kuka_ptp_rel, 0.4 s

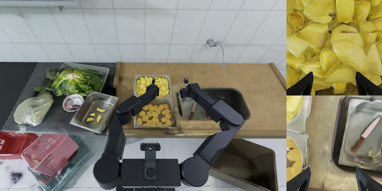R joints -94 47 96 -83 -95 -27 71, 557 -300 372, 26 5 -96, 15 -99 -1, 64. L joints 78 7 -84 42 79 42 -62, 645 -53 280, 38 -4 -92, -12 -99 0, 62. Camera -106 44 1352, 56 -2 -83, -1 -100 1

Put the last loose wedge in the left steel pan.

R: GRIP(64.4)
L: PTP_REL {A1 -0.06, A2 0.13, A3 -0.17, A4 0.12, A5 -0.25, A6 0.24, A7 0.02}
L: GRIP(54.2)
